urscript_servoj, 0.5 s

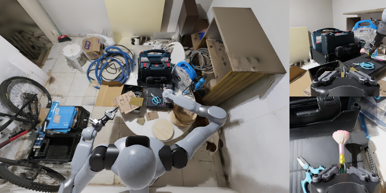R joints -146 -40 97 102 146 -16 56, 548 -232 115, 40 -8 -91, -18 -98 0, 10. L joints 111 -54 -60 -134 -37 12 30, 368 196 247, 77 -60 -22, -62 -79 0, 8. Camera 26 -18 1247, 41 -1 -91, 1 -100 2
servoj([-2.5549, -0.7017, 1.7000, 1.7850, 2.5493, -0.2720, 0.9814]) # right
rq_move(227) # right
servoj([1.9310, -0.9488, -1.0426, -2.3352, -0.6509, 0.2082, 0.5215]) # left
rq_move(233) # left

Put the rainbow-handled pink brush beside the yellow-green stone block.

servoj([-2.4823, -0.6176, 1.6947, 2.0333, 2.4702, -0.4062, 0.9525]) # right
rq_move(255) # right
rq_move(232) # left
